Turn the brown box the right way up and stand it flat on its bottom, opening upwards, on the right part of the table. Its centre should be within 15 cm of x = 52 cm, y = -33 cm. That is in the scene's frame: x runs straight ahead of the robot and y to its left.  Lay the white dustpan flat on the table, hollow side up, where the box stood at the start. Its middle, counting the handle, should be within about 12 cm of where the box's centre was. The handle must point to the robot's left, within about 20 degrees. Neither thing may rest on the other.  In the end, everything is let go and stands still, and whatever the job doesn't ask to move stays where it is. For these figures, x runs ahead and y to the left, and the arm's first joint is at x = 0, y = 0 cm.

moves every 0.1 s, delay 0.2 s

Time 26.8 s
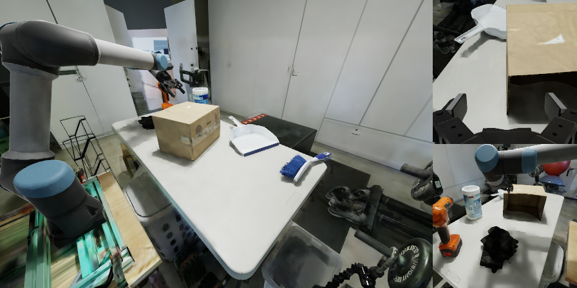C532 R445560486568564464453500412085

R504507499
R513522497
R524541491
R532554485
R533557480499499500500
R529550479
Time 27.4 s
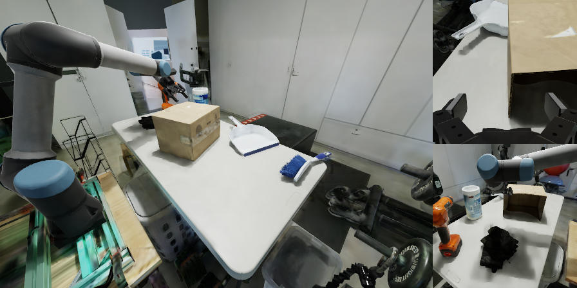C532 R453574482568565464453500412085

R519534483
R509516491
R503504498
hold
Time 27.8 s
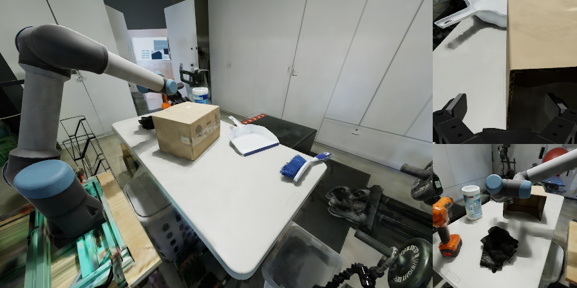C532 R459585477568564465454500411085

hold
hold
hold
R501499500500500500460
R500498500500500500460
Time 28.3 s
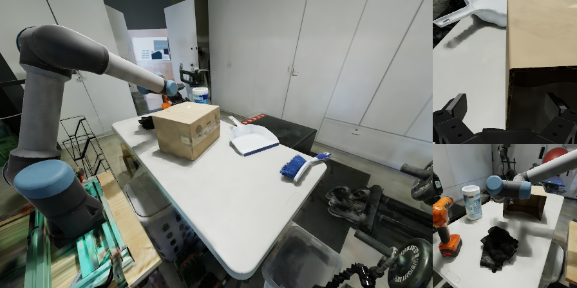C532 R459585477568564464454500411084

R500499500500500500460
R500499500500500500460
R500499500501500500460
R500500500501500500460
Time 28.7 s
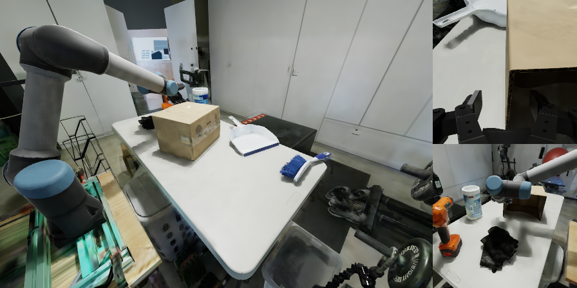C532 R459585477568564464454499411035

R500500500500500500473
R500499500500500500488
hold
hold
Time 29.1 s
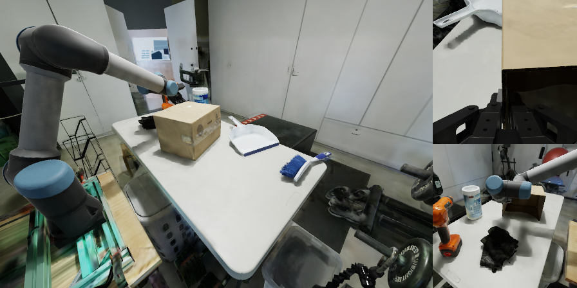C532 R460585477568564464454500411004

hold
R500499500
R500497500
R500496500
R500492500
R500490500
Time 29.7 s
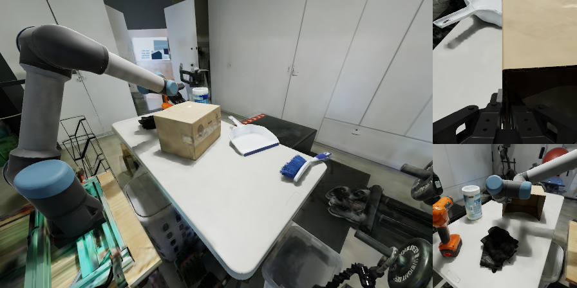C532 R459585477568564465454500411004

R500486500501500502496
R500484500502500504496
R500482501503500506496
R500481501504500506496
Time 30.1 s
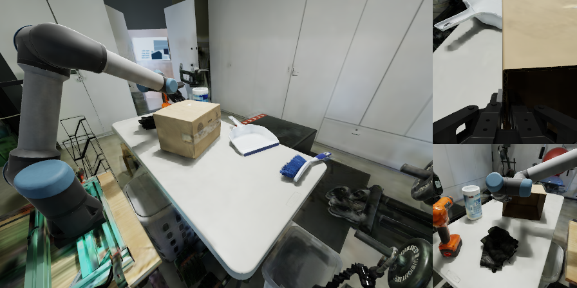C532 R459581477566567465454499411004

R500482501505500507496
R500482500505500508496
R500482500505500508496
R500481500504500508496
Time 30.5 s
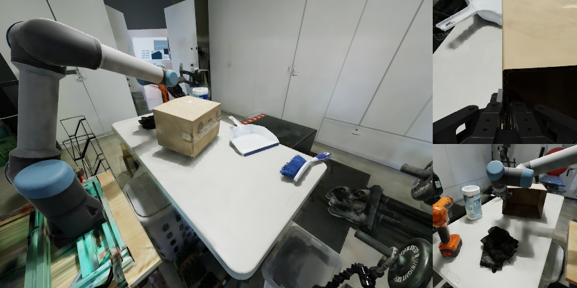C532 R459576477560574469454500411004

R500482500505500508496
R500482500505500509496
R500482500505500509496
R500481500505500510496
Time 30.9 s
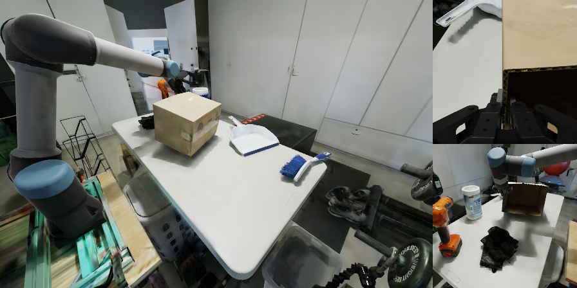C532 R459570477552581473454500411004

R500482500506500510496
R500482500506500511496
R499482500506500511496
R499481500507500512496
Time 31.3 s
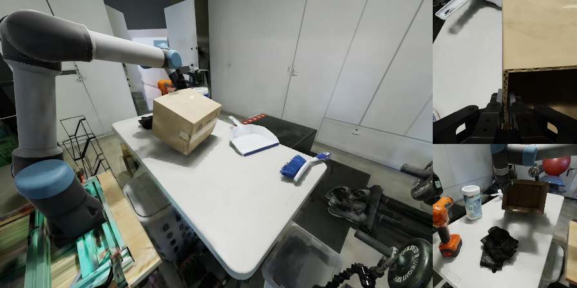C532 R458564477539590479454499411004

R499481500508500513496
R500481500508500514496
R499482499508500516496
R499483499509500517496
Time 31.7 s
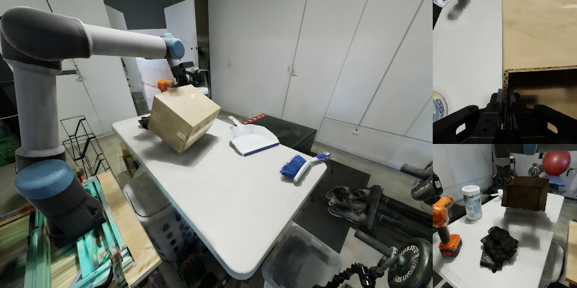C532 R458559477525596487454500411004

R499484498510500518496
R499485499510500518496
R498487498510500519496
R498490499510500519496
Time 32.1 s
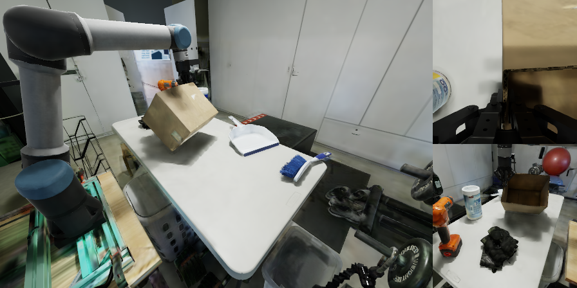C532 R457553477500600499454499411004

R499493498510500519496
R499495498510500519496
R499495498510500519496
R499495498510500519496
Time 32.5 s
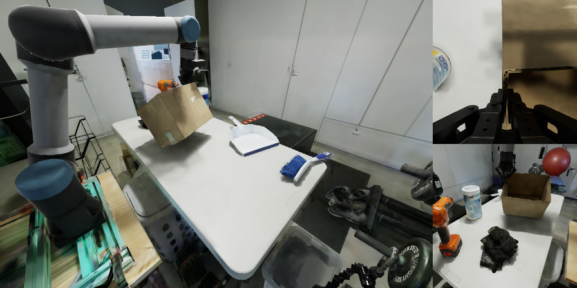C532 R456551476479597510454500411004

R499494498510500519496
R499493498510500519496
R499491498510500519496
R500490497510500519496
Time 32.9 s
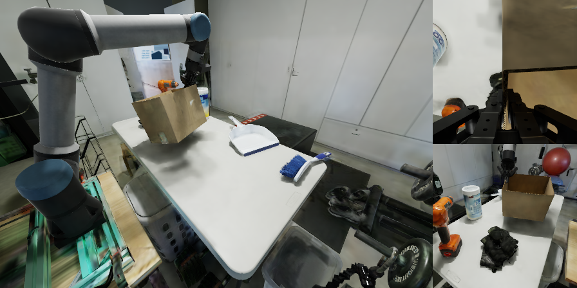C532 R456548475457587522454500411004

R501494498506500513496
R501498500503500506496
hold
hold
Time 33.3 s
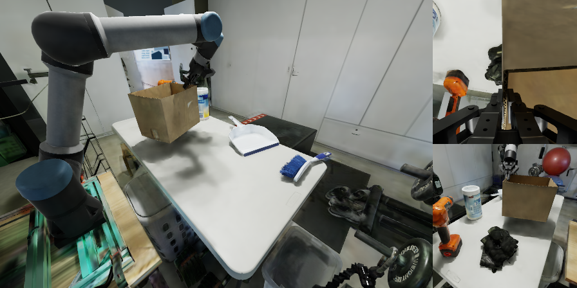C532 R455545474443576529454500411004

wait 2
R503502497500499499496
R510506487499496498496
R521511473499493496496
R531516457498488495496
R538519444498485495496
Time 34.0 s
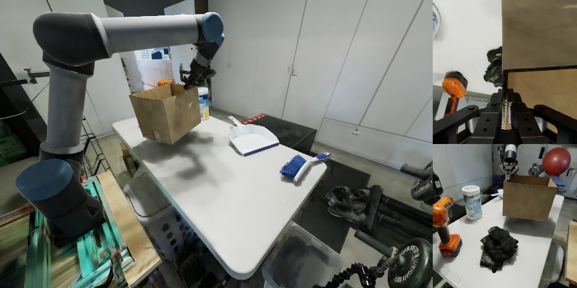C532 R460548468443578526460501409004

R542520432497481496496
R543520423498479497496
R543518417498477499496
R540515414498477501496
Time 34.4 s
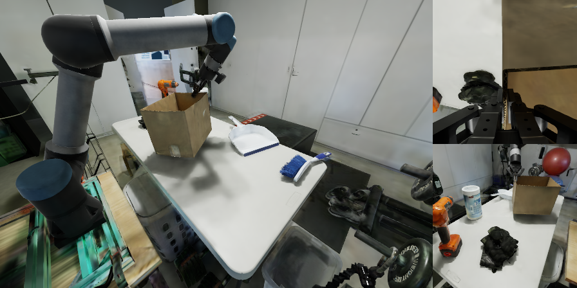C532 R473554448443582512479500402004

R536511414498477503496
R530508418499478504496
R525506426500479505496
R520504437501483505496
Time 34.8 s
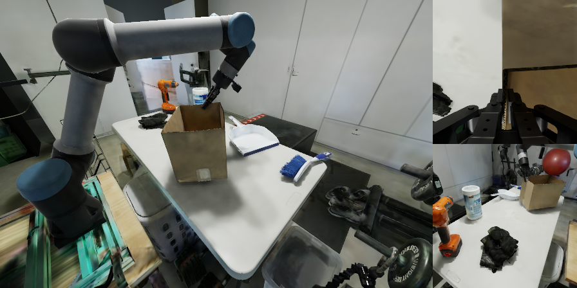C532 R486558417441580494507498400004

R515502451501487505496
R509501469501492504496
R504501486500496502496
R501501496
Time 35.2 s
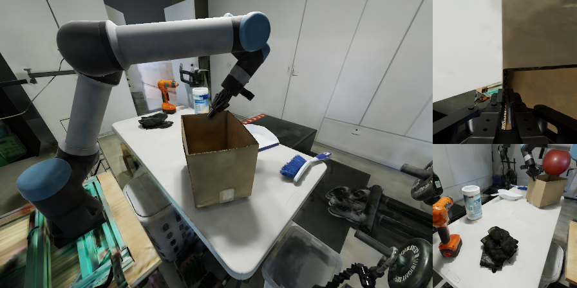C532 R492559398438577484526500403004

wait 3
R500501500
R500502500
R500503500
R500504500
R500504500
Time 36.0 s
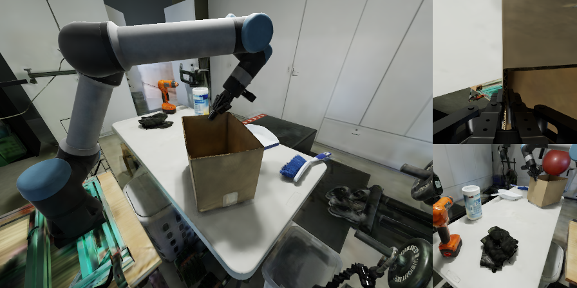C532 R492559397438576483526500403004

R500503500
R500503500
R500503500
R500504500
